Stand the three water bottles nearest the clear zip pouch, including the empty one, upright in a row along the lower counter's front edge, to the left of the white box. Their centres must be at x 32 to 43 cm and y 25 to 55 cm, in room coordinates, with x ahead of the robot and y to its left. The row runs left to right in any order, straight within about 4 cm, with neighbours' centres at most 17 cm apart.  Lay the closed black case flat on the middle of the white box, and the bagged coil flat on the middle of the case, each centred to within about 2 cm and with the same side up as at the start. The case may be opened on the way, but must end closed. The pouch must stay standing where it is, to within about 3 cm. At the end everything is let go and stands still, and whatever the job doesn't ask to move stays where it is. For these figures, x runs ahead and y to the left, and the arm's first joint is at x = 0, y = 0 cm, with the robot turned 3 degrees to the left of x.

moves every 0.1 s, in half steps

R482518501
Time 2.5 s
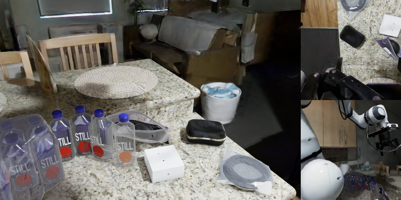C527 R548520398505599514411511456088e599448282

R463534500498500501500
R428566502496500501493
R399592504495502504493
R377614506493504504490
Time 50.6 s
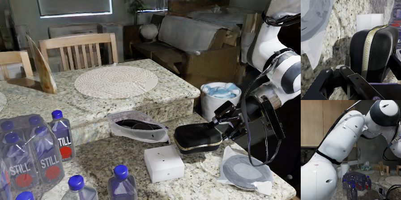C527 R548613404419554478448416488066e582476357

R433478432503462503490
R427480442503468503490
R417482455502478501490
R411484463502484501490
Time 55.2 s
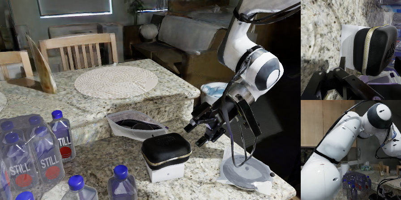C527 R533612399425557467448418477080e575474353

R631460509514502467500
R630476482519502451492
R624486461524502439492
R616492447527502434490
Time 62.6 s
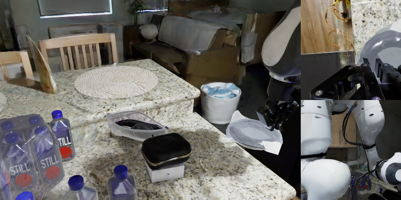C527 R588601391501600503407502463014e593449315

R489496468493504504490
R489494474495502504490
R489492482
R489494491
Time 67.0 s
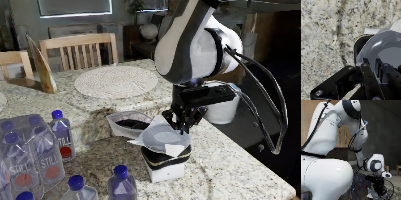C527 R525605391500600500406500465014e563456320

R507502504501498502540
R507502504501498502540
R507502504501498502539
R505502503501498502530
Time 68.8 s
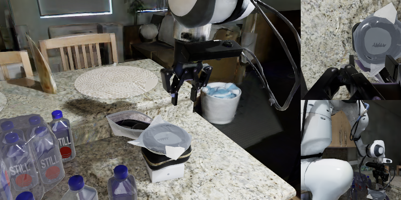C527 R524576394497600501407498463054e584449311

R514460482496504495500
R515484485498504492500
R515496487498504492500
R516498489498504492500
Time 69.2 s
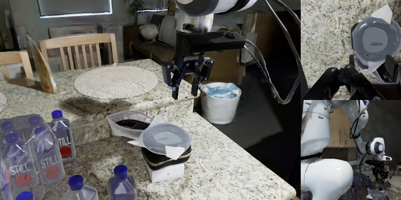C527 R524573393497600501407497463054e587448310

R513498488498504492500
R510496491498502494500
R506494492
R503494495
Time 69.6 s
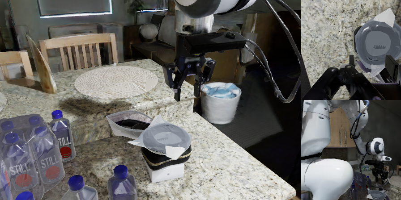C527 R526573392500600500407500464054e588448310

R501494498
R500496500
hold
hold
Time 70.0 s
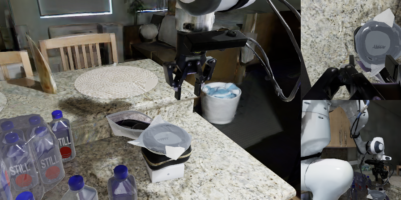C527 R526572392500600500407500464054e589448310

hold
hold
hold
hold
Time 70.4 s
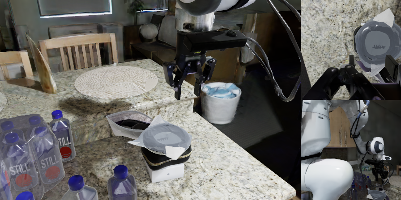C527 R526572392500600500407500464054e589448310

hold
hold
hold
hold
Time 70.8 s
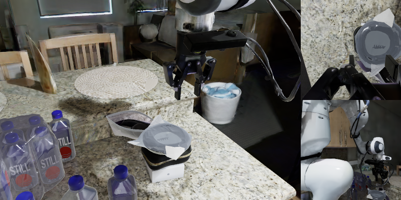C527 R526572392500600500407500464054e589448310

hold
hold
hold
hold
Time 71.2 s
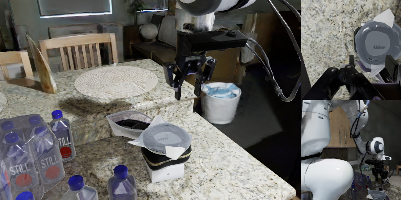C527 R526572392500600500407500464054e589448310

done
